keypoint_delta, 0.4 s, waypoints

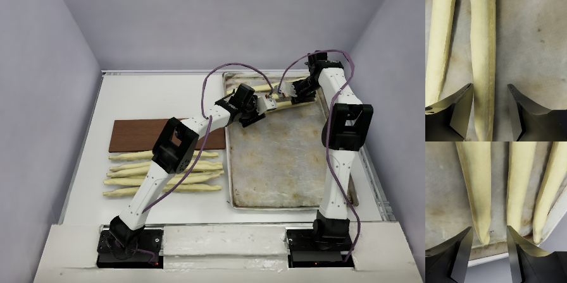R 379 796 680, -19 93 30, -22 -34 91, 43. L 165 830 603, 61 65 45, 35 29 -89, 44. Camera 859, 1 87 50, 100 -1 0

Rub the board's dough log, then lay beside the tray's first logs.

R499539505497498495499506486 L497513505501493508507495494
